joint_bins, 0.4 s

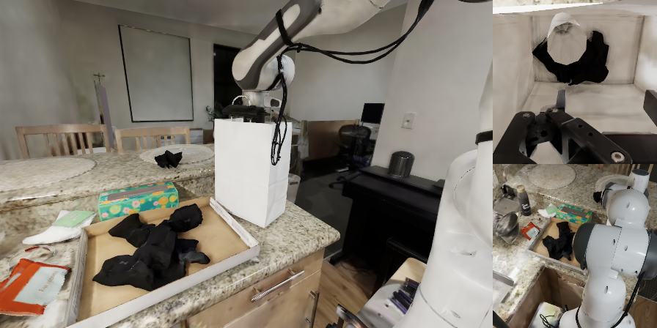R joints 19 2 -20 -117 1 121 72, 562 -9 214, 0 0 -100, 95 31 0, 78. Camera 21 425 401, 76 -57 -30, -59 -81 4

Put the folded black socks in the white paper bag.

128 120 129 168 125 80 130 226
